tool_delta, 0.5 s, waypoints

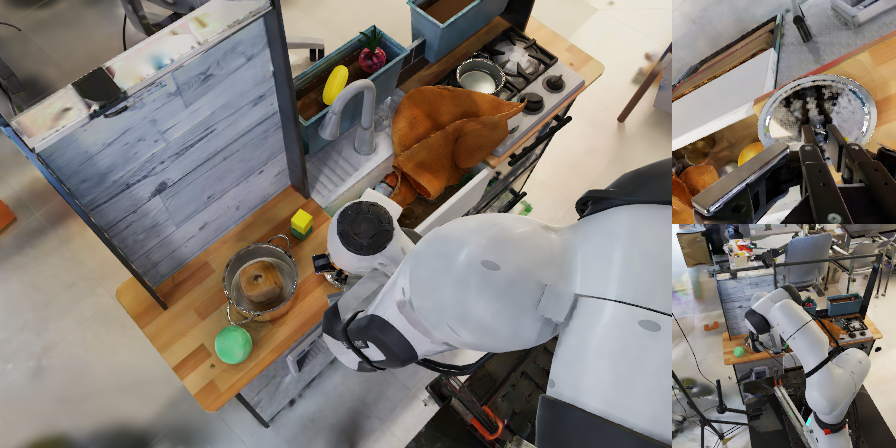R 21 910 383, -4 96 28, -97 3 -23, 16. Camera 944, 0 89 45, 100 0 0

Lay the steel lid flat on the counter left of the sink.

R493514511496498500484
